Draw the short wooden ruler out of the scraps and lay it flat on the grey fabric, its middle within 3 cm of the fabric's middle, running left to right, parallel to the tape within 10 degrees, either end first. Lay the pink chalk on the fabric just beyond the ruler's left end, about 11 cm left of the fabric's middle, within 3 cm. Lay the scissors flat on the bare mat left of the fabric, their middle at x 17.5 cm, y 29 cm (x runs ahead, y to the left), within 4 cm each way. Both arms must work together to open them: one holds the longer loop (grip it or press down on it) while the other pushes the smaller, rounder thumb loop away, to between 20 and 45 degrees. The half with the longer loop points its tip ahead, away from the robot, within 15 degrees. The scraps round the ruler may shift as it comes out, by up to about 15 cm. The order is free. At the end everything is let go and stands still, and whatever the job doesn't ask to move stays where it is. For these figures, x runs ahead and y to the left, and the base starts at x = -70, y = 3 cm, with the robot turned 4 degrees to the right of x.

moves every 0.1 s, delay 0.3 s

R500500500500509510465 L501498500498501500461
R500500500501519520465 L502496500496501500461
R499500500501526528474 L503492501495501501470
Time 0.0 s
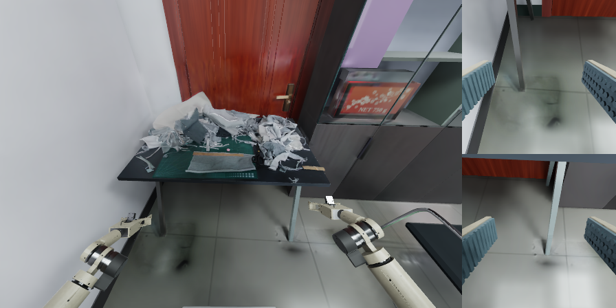C539 R607672368502568573600497500076e615636248 L387692358496566575600502503076e386639234 E500539

R499501500501531533493e471502500 L504491501493502501489
R499500500502532535500e469501501 L505489501493503500500
R499500500502532535500 L505487502493503500500
R499500500501532535500 L506488502493502501500
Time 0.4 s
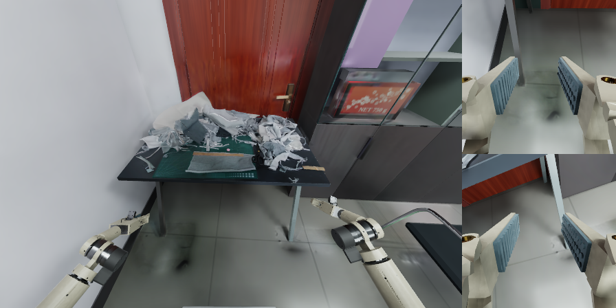C539 R608672368502568573590530469041e606637248 L388691358497571570600503502038e384639238 E500539

R498500500501532535500 L506487502493502501500
R498500501501532535500 L506488502493502500500
R498500501501532535500e483496504 L506487502493502501500
R491491493496515522500e503499508 L508483502493502501500
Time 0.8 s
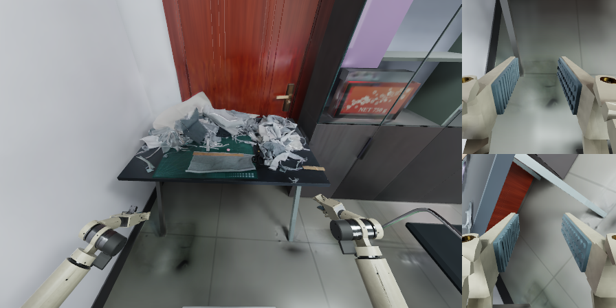C539 R608672368502568573539567437041e593636249 L391686358499579561600503498037e381637247 E500539

R485482484491497509500 L510479503493503500500
R481475482488492507500 L512475503493503500500
R479473481487491509500 L514473503494502501500
R479471481488491509500e518489534 L515472503494502501500
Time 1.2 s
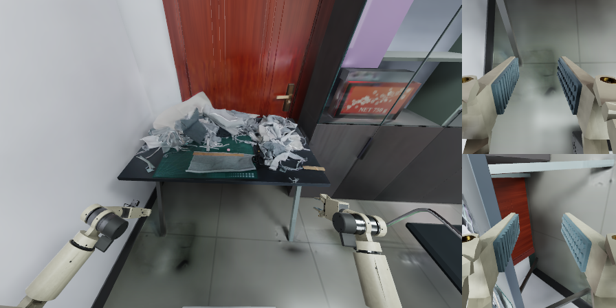C539 R605670365497572569489569428041e588634253 L394681358500586551600503494037e381634257 E500539

R479471480488491508500e518487534 L514472502493502500500
R480472480487492508500 L514472503493502500500
R479472481487492509500 L514472503493502500500
R479472480487492509500 L514472502493502500500
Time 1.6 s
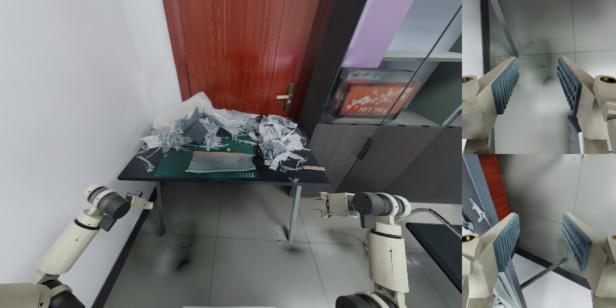C539 R596659355479583551492551414041e593630267 L399670358501591541599503490037e384628270 E500539

R479472480486492509500 L514473502493502500500
R478472480486491509500e509477528 L514473503493502500500
R478472480487491509500e511479524 L514472503493502501500
R480473479487492509500 L514472502493502501500
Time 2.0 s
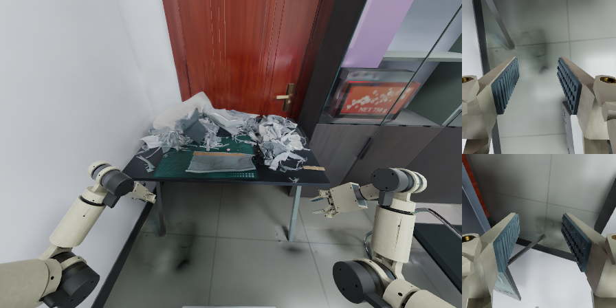C539 R587647345462588529499531405041e595621281 L405659358502595530599502487037e389619283 E500539

R479472479487492509500 L514472502493502500500
R481476482488493508500 L512476502494502500500
R485480485490494506500 L510479501496501500500
R493490492495497503500 L505488501
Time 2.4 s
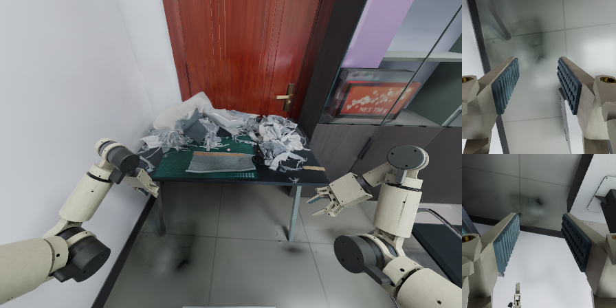C539 R577636336448585504510511401041e597612291 L411647359502598519599501483037e394607294 E500539

R500498499 L501497501
hold
hold
B504497500
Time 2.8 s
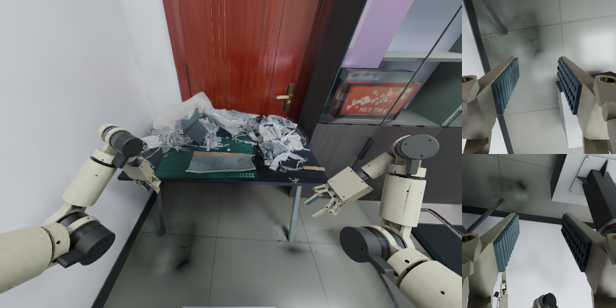C539 R572629331442581491516501401041e602608295 L415641359502599514598500482037e397600299 E500539

B508494500
B512492500
B515489500
B517488499
B517488499
B517488499
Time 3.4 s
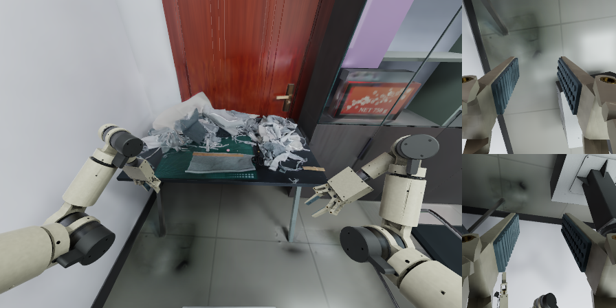C539 R572629331442581491516501401041e602608295 L415641359502599514598500482037e397600299 E500539

B517488499
B516488500
B516488500
B516488499
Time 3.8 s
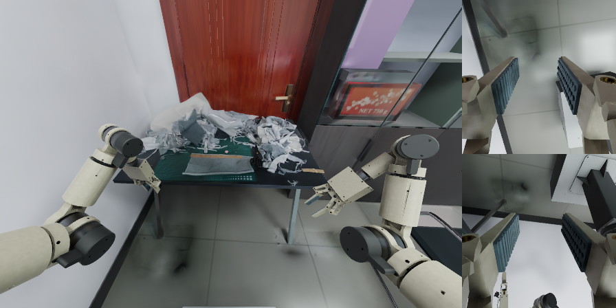C539 R572629331442581491516501401041e602608295 L415641359502599514598500482037e397600299 E500539

B516488499
B517488499
B517488500
B517488499
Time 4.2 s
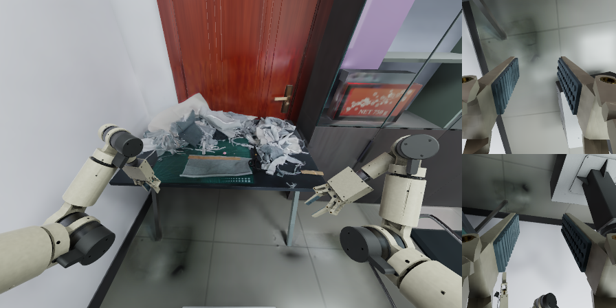C539 R572629331442581491516501401041e602608295 L415641359502599514598500482037e397600299 E500539

B517487499
B516487499
B516487499
B516488499
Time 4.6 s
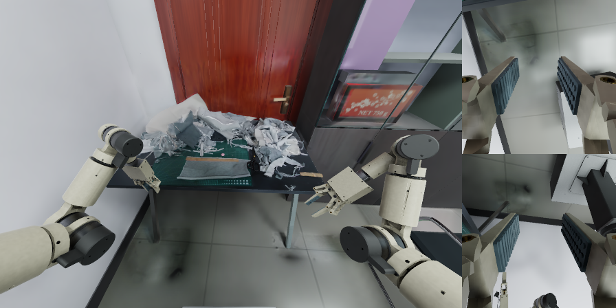C539 R572629331442581491516501401041e602608295 L415641359502599514598500482037e397600299 E500539

B516488499
B517488499
B517488499
B517488499
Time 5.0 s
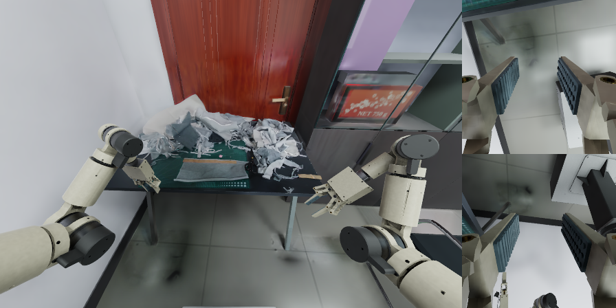C539 R572629331442581491516501401041e602608295 L415641359502599514598500482037e397600299 E500539

B517488499
B516488499
B516488499
B516488499
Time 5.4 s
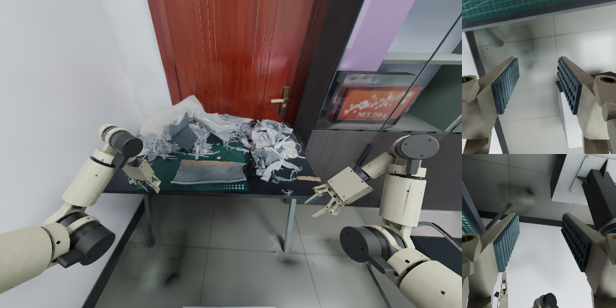C539 R572629331442581491516501401041e602608295 L415641359502599514598500482037e397600299 E500539

B516488499
B517488499
B517487499
B517487499
